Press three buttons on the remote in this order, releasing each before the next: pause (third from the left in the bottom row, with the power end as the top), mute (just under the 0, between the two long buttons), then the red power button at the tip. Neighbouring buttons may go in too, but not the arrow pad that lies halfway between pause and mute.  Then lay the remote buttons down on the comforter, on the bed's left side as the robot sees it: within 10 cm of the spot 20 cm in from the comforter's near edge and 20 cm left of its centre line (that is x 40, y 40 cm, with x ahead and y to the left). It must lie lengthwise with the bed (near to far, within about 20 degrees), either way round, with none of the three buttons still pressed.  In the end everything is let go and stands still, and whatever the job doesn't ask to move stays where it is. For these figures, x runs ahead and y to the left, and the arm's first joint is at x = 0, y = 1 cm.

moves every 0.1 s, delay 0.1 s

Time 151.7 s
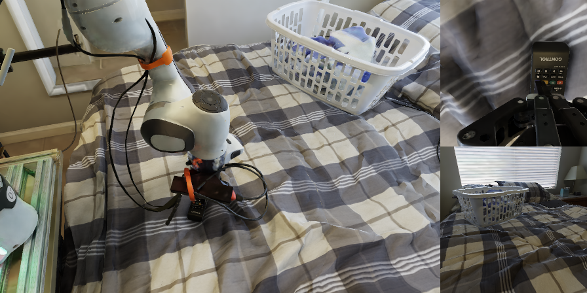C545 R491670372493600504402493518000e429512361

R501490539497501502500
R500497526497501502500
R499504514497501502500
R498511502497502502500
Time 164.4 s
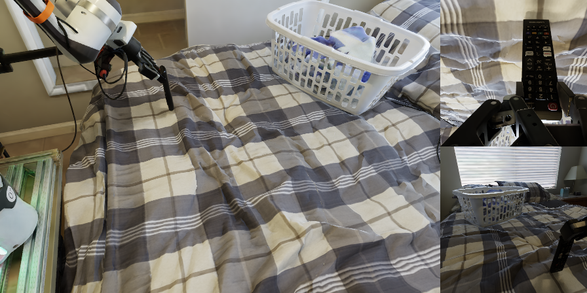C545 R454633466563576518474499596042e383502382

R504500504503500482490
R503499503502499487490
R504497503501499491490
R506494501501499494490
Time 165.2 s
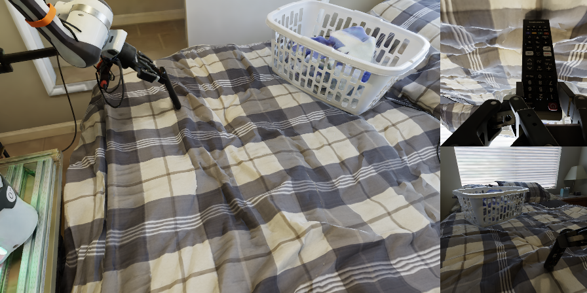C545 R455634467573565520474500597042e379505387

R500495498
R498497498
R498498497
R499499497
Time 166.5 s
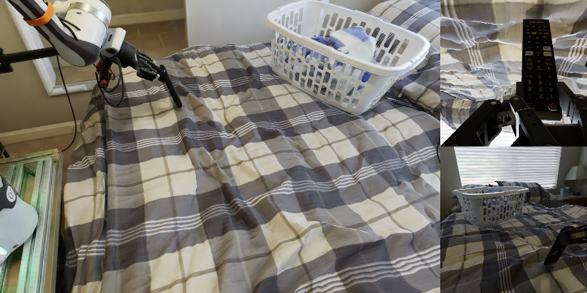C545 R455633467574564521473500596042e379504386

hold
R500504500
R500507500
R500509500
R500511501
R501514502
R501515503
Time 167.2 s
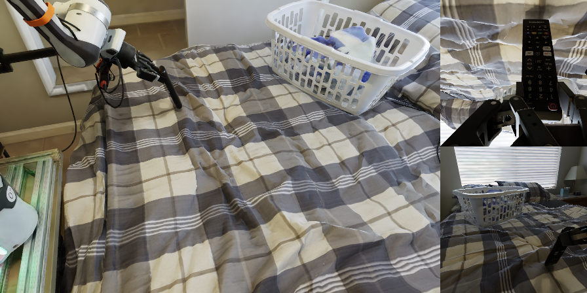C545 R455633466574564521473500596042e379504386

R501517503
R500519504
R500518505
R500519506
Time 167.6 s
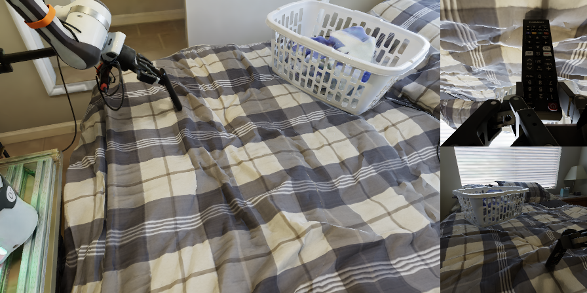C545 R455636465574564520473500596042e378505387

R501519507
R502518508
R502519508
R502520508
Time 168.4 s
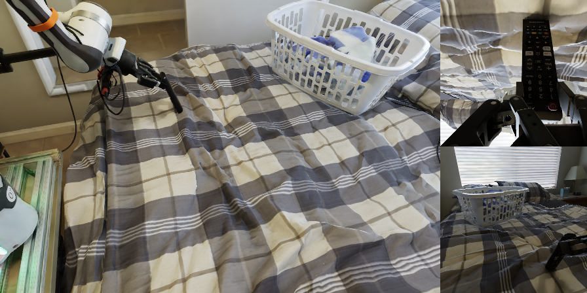C545 R455638465575563521473500596042e378507390

hold
hold
R488506496
R476510492
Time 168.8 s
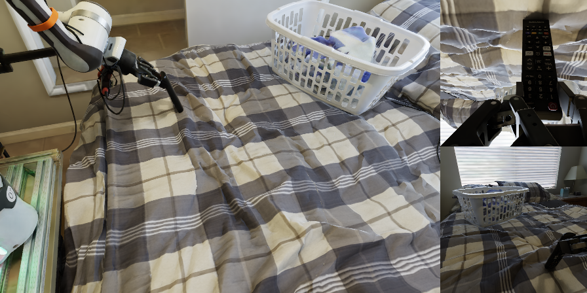C545 R455638466575562521473500596042e377506390

R467517490
R461522488
R460527487
R462531488
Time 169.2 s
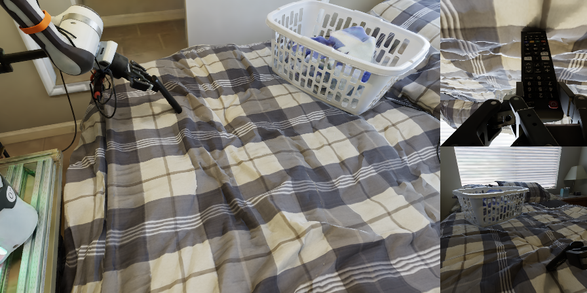C545 R447641463576562521473501596042e376506389

R466535489
R470540490
R474545491
R478549492
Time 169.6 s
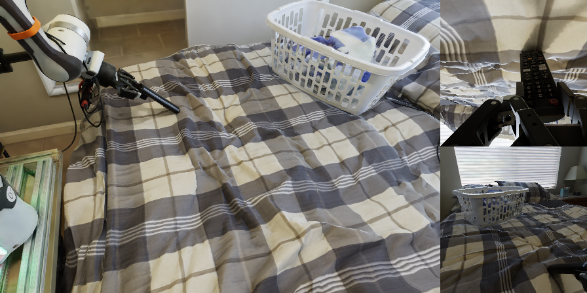C545 R437648461575562522473500596042e372508391

R482552493
R488550494
R494545497
R500534500
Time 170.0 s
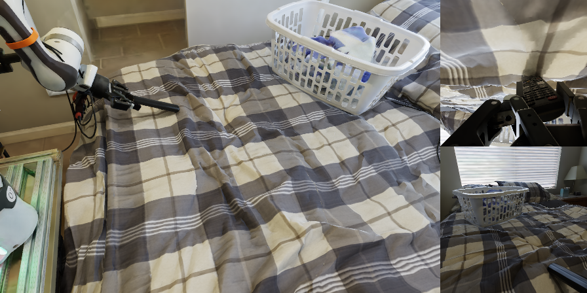C545 R431658458575563521472500596041e369513396

R502530501
R502527502
R501526502
R500526502
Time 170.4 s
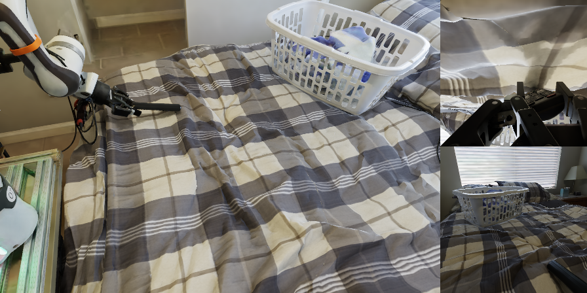C545 R431663458575562521473500596040e369517400

R500526502e524514515
R501525502e536512514
R501525502
R502521502
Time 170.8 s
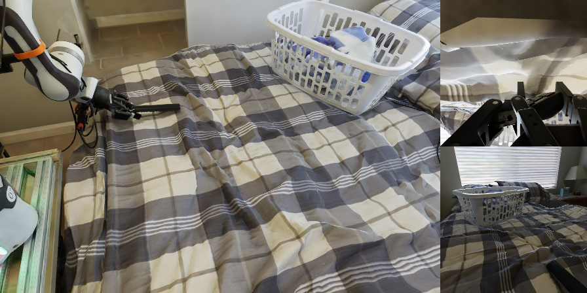C545 R431667458576561521472501596039e374518402

R501517501
R499515500e518508506
R498514499
R497513499
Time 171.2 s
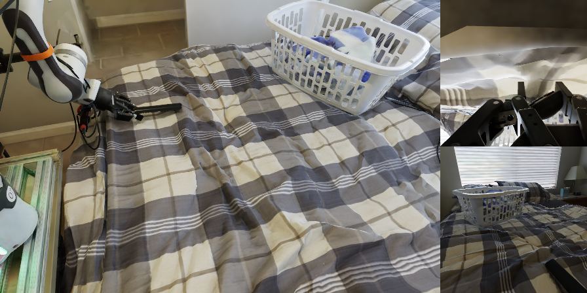C545 R432668459576561521473500596039e380519402

R497513499
R497512499
R498511499
R499509499
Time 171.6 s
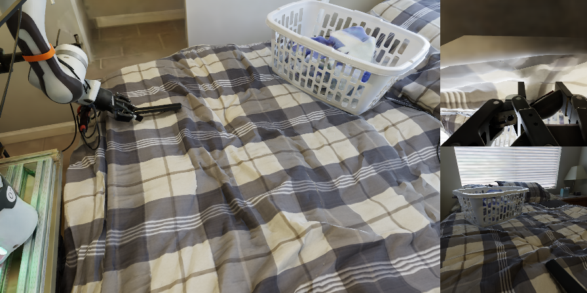C545 R431669459575562521473500596038e381519403

R499507499
R500504499
hold
hold
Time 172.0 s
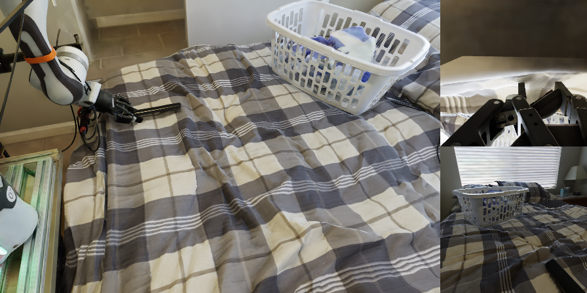C545 R431671459575562521473500596038e382521404

R500501499500500501540
R500500499500500501540
R499494499500500500540
R499488497500500500540
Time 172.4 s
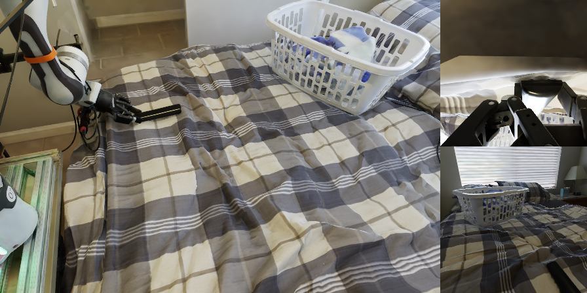C545 R431671459575563521473500596055e382520403

R494466496500500500532e505473475
R490444495500500500524e504458459
R485423492499500500515
R489429489499500498506
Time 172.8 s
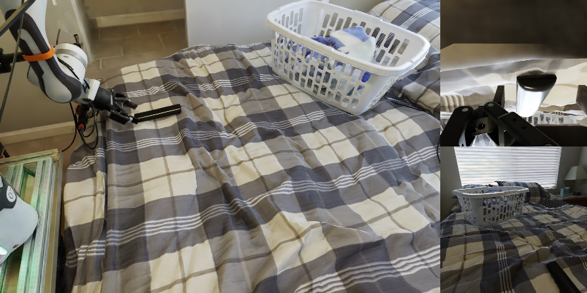C545 R429665461574564521474499597088e383516399

R486424484
R490444482498500497500
R493461482497500498500
R497475484497500498500
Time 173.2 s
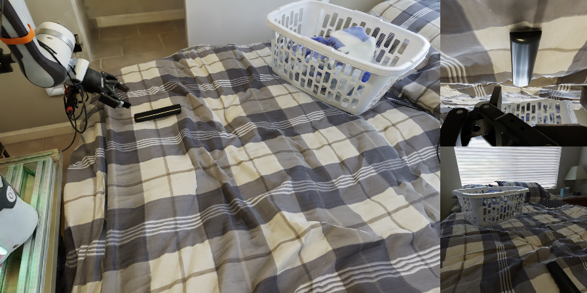C545 R425650460574564522474497596088e382507390

R499484486497500498500
R500488488497500497500
R500488490498500497500
R500488492
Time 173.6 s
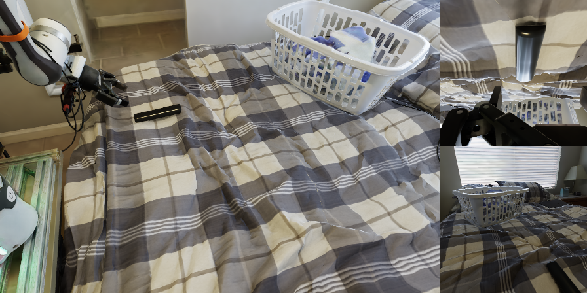C545 R426649458574564521474499597088e382505387

R499489495
R498492497
R498496499
hold
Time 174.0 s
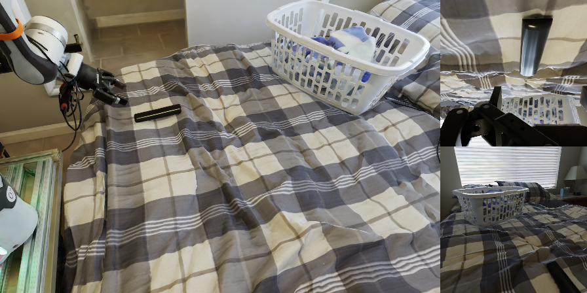C545 R425645456575563521474500596088e381503385

R500502501
R501503502
R501503502
R501503502
R501503502
R501503502
R501503502
R501503502
R501503502
R501503502
R501502502
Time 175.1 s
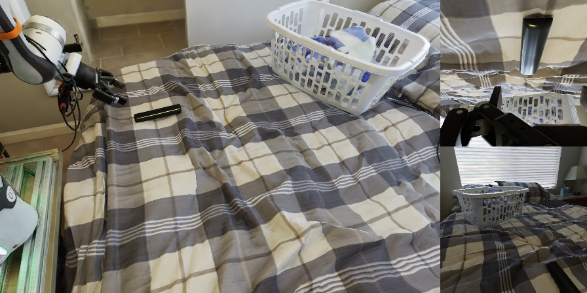C545 R425646456575562520473500596088e381503384

R500501502
hold
hold
hold
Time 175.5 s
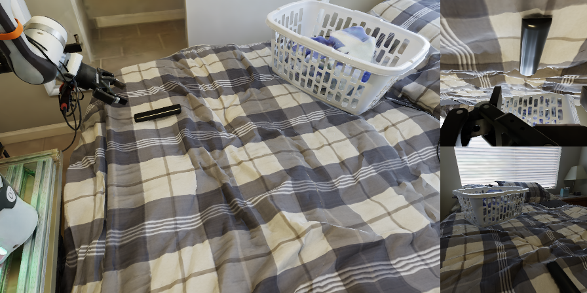C545 R425646457576562520473500596088e381503385

hold
hold
hold
hold
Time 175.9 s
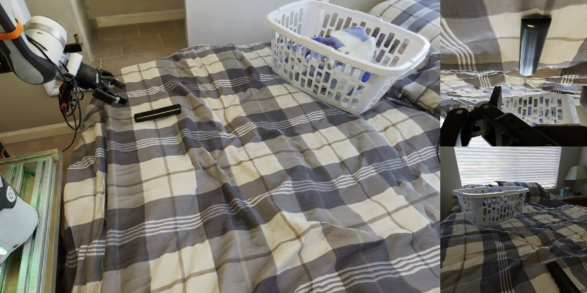C545 R425646457576562521474500596088e381503385

hold
hold
hold
hold
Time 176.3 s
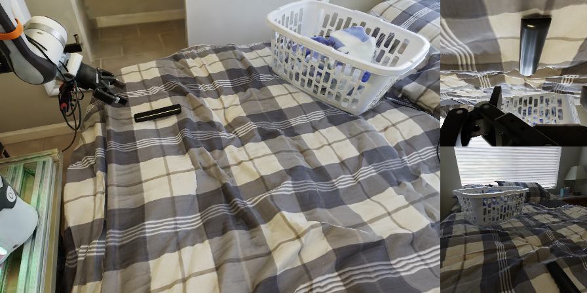C545 R425646457576562521474500596088e381503385

hold
hold
hold
hold
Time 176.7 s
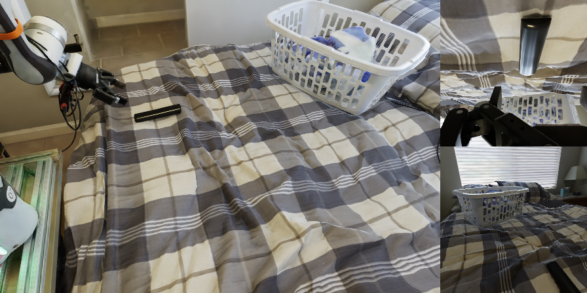C545 R425646457576562521474500596088e381503385

done
